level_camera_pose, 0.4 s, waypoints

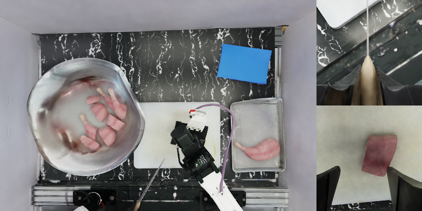R 112 773 -143, 5 95 32, 98 1 -18, 75. L -92 748 -428, 41 64 65, 84 1 -54, 20. Camera 852, -1 100 -2, 100 1 0
R528693214505595532598501482075 L477687143541564565584501446020

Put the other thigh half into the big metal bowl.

R533693212509594532597499475076 L477687143541563566584501446000
